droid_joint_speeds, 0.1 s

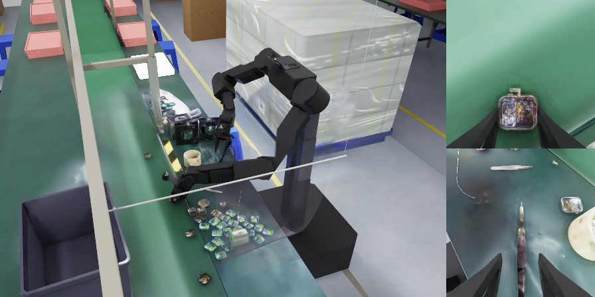R joints -38 46 86 -120 -47 -24 35, 318 -73 79, 42 55 -72, 80 -60 0, 41. L joints 44 -12 -39 49 33 -11 -52, 612 126 14, 43 -24 -87, -50 -87 0, 42. Camera 869 1485 1225, -28 -78 -56, -94 34 0

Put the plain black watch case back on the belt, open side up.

[0.00, 0.00, 0.00, 0.00, 0.00, 0.00, 0.00, 0.58, 0.00, -0.01, 0.00, 0.01, 0.00, 0.00, 0.00, 0.68]
